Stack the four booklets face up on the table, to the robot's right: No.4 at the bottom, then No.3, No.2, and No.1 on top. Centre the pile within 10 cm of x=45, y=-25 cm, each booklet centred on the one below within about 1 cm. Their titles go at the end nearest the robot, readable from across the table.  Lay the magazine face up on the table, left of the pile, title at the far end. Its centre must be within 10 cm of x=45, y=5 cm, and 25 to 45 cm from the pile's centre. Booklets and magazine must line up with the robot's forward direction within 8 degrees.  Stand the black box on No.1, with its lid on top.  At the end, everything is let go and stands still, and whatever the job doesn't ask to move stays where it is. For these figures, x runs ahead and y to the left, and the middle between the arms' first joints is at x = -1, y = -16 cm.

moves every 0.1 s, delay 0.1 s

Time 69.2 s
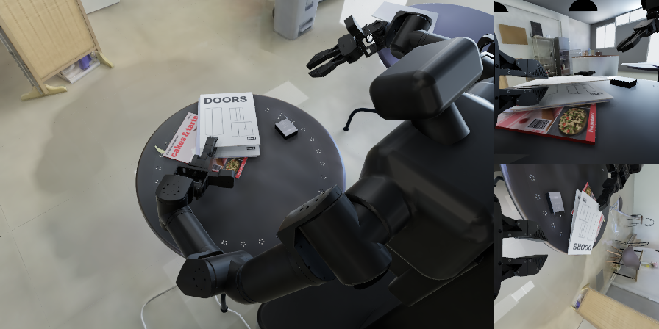C555 R553711500421562499488486598030e662655435 L470733438518534592490594467021e487685311

L499504499484501506511
L498503498485501506508
L495503486492500503505
L494502477
L493507478
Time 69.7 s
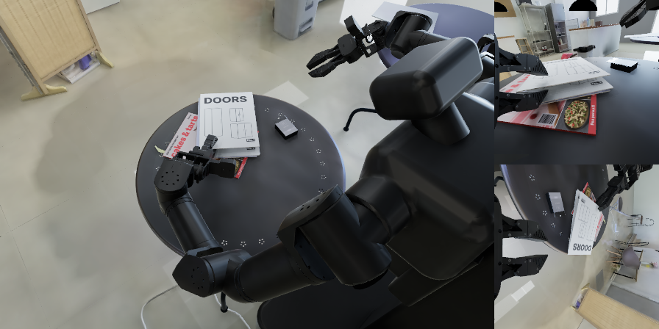C555 R553711500421562499488486598030e662655435 L468735432515553584484585449031e486684310

L495501483
L496496484
L493498482
L496488485
L497478487
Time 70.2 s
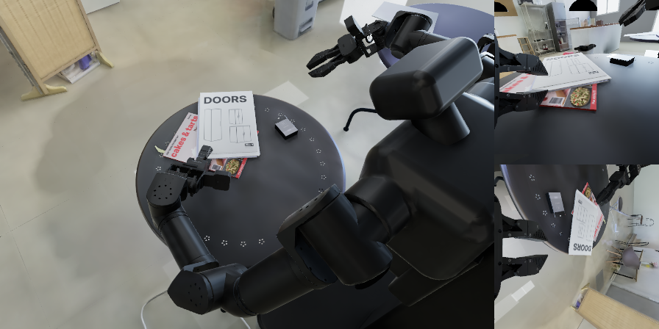C555 R553711500421562499488486598030e662655435 L466734424515553583484584449031e485683302

L497483493
L499495497
L501501498
hold
hold
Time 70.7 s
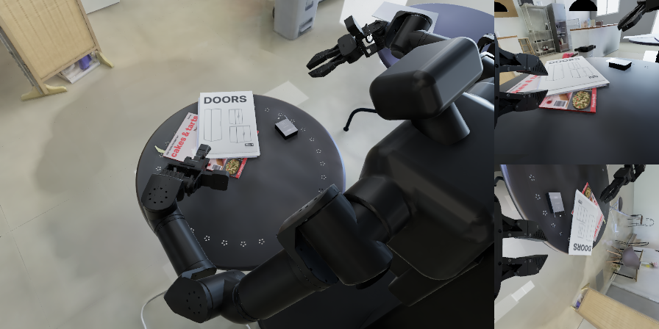C555 R553711500421562499488486598030e663654435 L465729423515553583484584449031e484682299

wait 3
R503487499498507498520 L488485490497495494500
R505474499496515495520 L477470480495490488500
R501482491497514494519 L471466480496489489500
R495500483497511495510 L477473482496491490500
R493511479496510496505 L481476484497492491500
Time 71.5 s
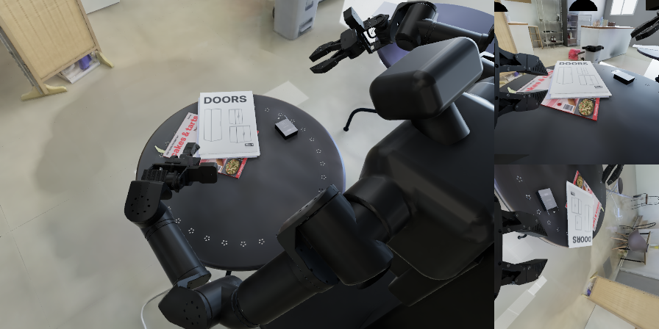C555 R553706498427567511508492599052e666649435 L456718415513557581505581442031e482681295

R490510481497510496507 L479475484497492491500
R489511480496511496506 L480475484496492491500
R488510480496511497500 L479475484497492491500
R488510480497510497506 L480475484497492491500
R488510479496511497505 L479477483496491490500
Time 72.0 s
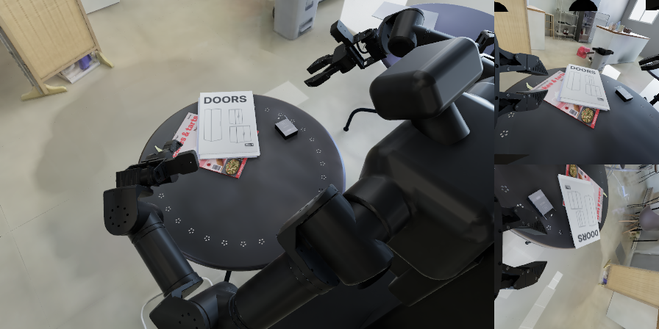C555 R550713490436574522528496596059e661658433 L446705406512560579527574439031e480678290

R488509479496510498500 L481477485497492491500
R486510479496511497507 L479481483497491490500
R486512478496514496506e462541486 L476483480496490488500
R485506481497510498500e470530489 L481488485497493492500
R485507480496510498506 L479494484497492491500
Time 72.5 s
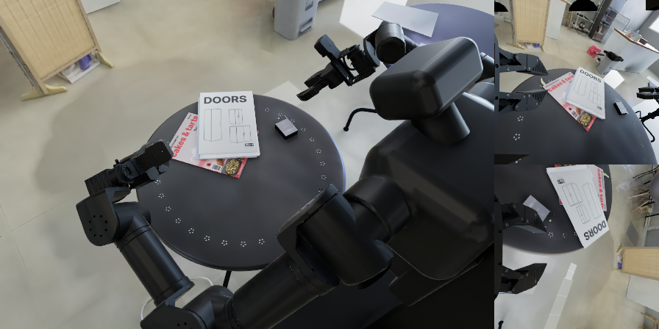C555 R544719480447579530548500588067e648673428 L436696398512563576549563440031e478674288

R488513480495515496505 L475500479495489487500
R487510480495509499500 L480500485497492492500
R488509483496509499506e483509494 L482505487497493492500
R491512484497514495506e481509493 L478513482496491489500
R490514479496509496500 L480511484497492491500
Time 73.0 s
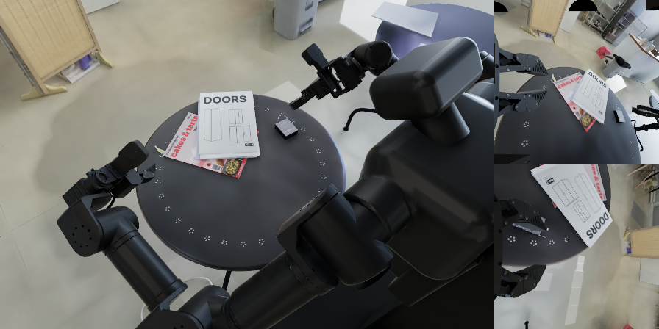C555 R540725472461584537568500573075e635684422 L426699389513566573568548444031e476672287

R488512479495509497507 L481511484497492491500
R490513481496514496505 L477514482496490488500
R488512479496509498500e482508488 L480512484496492491500
R489512479496509497506e485506491 L482511485496492491500
R493512483496511495505 L482513485496492490500
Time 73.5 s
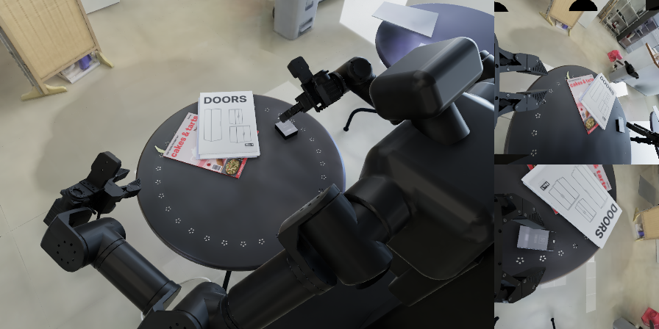C555 R536731464473589538581499558082e624689416 L417704381515569571582532452031e474670288

R488512479496509497500 L482513485497492491500
R494507489498505499500 L489507492499495495500
R498503495e503497507 L491506493498496495500
Re508494512 L491506492498496495500
R502500502 L490506493498496495500
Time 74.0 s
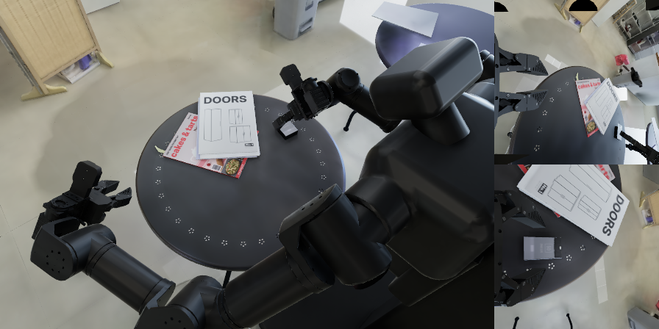C555 R532734459478591536586500551085e620690413 L410709376516570570589521459031e472668291

R500499500 L492506494498497496500
L494505495499497497500
L495505495499498497500e496494499
Re505495510 L495504496499498497500e495493500
Re506494511 L494504495498498497500
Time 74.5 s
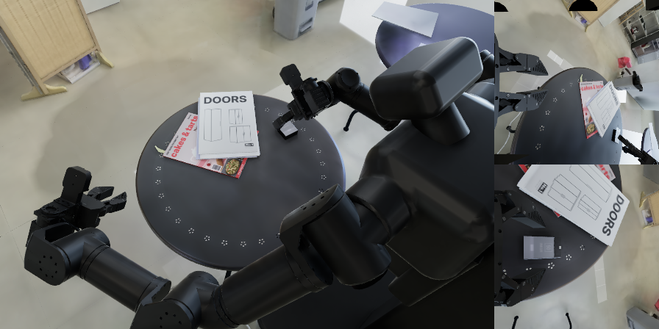C555 R532734458478591536586500552085e621689415 L407711373517571569591515462031e471666292

L495504496499498497500
L497503498
L500502500
hold
hold
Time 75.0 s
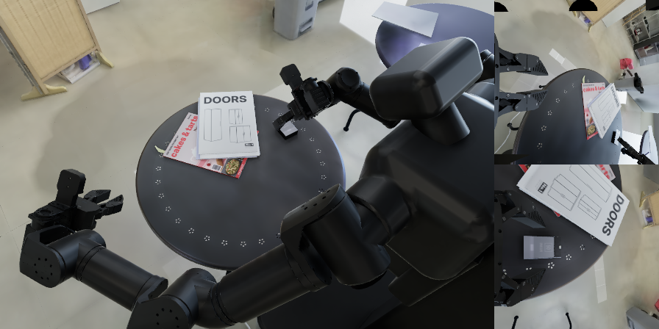C555 R532734458478591536585500552085e622688417 L406711372517571568592512464031e470665293

hold
hold
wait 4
R501507499
R501512499
R503515498
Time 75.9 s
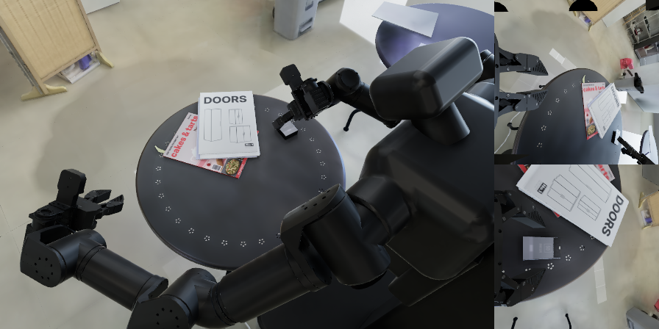C555 R532735458477590536585500552085e623688417 L406712372518571568592512464031e470665293

R502510499
R502509499
R502509500
R502510499
R502509500
